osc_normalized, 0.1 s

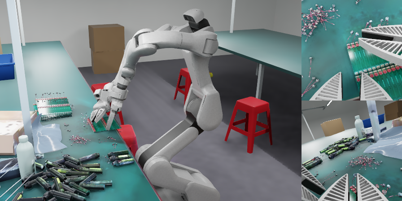R 374 -156 55, 50 83 -24, 78 -55 -28, 15. L 306 -104 35, 32 -9 -94, -27 -96 0, 38. Base. Camera 692 1630 830, -33 -88 -34, -94 35 0

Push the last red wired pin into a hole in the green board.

[0.015, -0.038, 0.030, -0.080, -0.006, 0.074, 0.67, 0.000, 0.000, 0.000, 0.000, 0.000, 0.000, 0.36, 0.000, 0.000, 0.000]
